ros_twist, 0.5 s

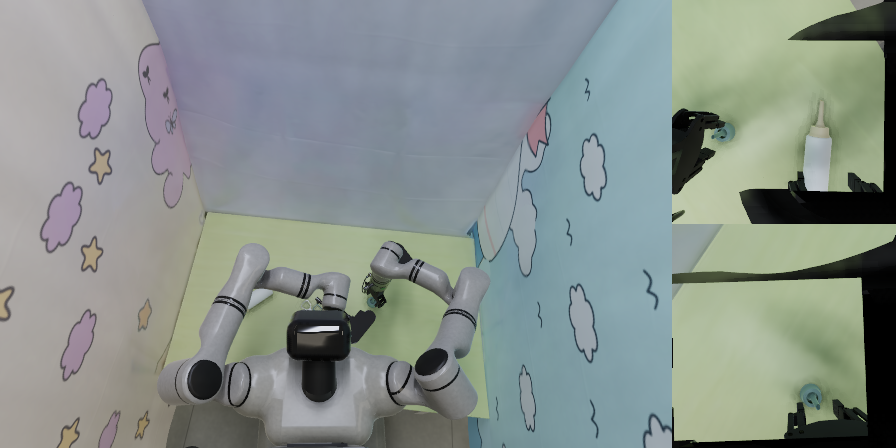R 306 -168 59, 0 0 -100, -86 -50 0, 41. L 212 -23 85, 3 4 -100, -76 65 0, 61. Camera -95 -13 1316, 47 -2 -88, -1 -100 2

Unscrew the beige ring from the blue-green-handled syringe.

right_twist: {linear: {x: -0.001, y: 0.001, z: 0.027}, angular: {x: 0.00, y: 0.00, z: 0.00}}
right_gripper: {position: 0.042}
left_twist: {linear: {x: -0.011, y: -0.022, z: -0.001}, angular: {x: 0.00, y: 0.00, z: -0.12}}
left_gripper: {position: 0.062}
